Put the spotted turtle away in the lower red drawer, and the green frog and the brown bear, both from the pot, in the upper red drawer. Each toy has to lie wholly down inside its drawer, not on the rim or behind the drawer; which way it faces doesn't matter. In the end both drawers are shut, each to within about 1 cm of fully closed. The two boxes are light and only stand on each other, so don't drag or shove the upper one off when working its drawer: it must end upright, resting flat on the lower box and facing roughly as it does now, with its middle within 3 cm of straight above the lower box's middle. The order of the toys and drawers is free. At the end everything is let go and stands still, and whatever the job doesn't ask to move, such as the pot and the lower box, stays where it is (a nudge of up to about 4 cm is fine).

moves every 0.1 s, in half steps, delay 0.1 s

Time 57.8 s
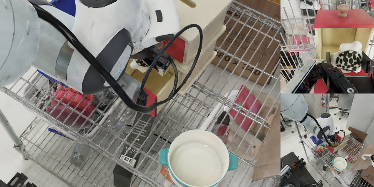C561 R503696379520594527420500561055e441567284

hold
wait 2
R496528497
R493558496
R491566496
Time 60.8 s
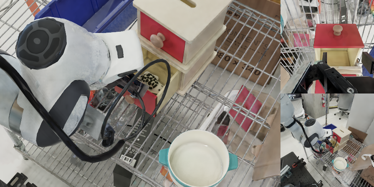C561 R492694367529587539420500560066e433560280

R499578485512504492500
R506588501509504494500
R512596513509502494500
R513572517507502495500
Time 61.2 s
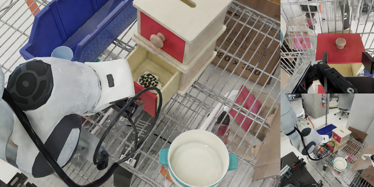C561 R491704364533584543420501560066e435566286

R529554540
R543534562
R546518568
R553514574
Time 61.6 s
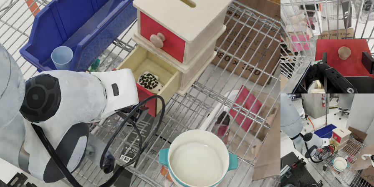C561 R494712368535582545420501561066e438575292

R556516576
R549516571
R551518571
R551520573
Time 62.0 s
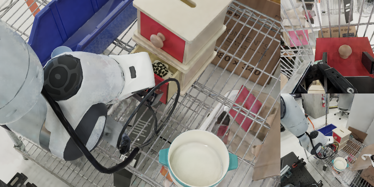C561 R502713377536582546421500562066e441580294

R544520564
R538518556
R525516540
R511514525
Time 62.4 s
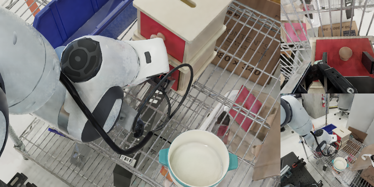C561 R508714385536581546422500562066e443585296

R503514515
R500512508
R483482482
R465456458
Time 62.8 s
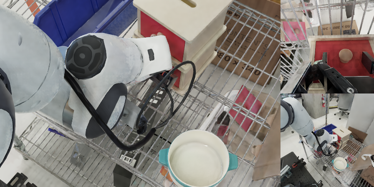C561 R509715387536581546422499562066e444587297

R449426437498498502522
R436400420498498502522
R428382410496498501520
R425376404496498501511
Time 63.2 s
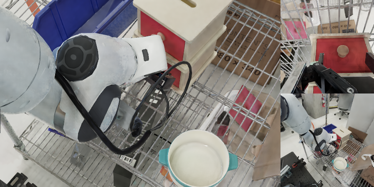C561 R506708383536581547421499562082e442579293

R426374400
R427378396
R444412413
R458446433
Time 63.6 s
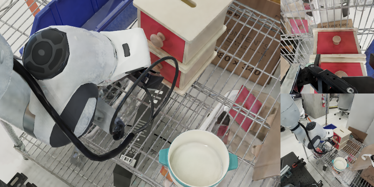C561 R498691375536581547421499561088e435564284

R471476449494500501500
R485492462494500501500
R489498475
R494498489
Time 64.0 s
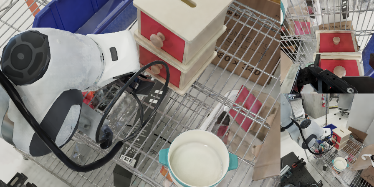C561 R494687368535582546421500561088e431558279

R498496498
R502496502
R503498505
R501500504
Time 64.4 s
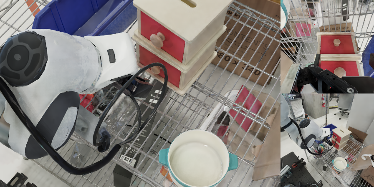C561 R493686367535582545421500561088e430557278

hold
hold
hold
hold
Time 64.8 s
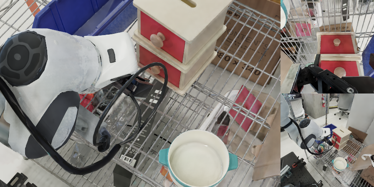C561 R493686367535582545421500561088e430557277

hold
hold
hold
hold
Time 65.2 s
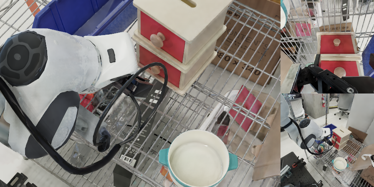C561 R493686367535582545421500561088e430557277

hold
hold
hold
hold
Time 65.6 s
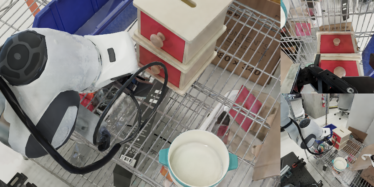C561 R493686367535582545421500561088e430557277

done
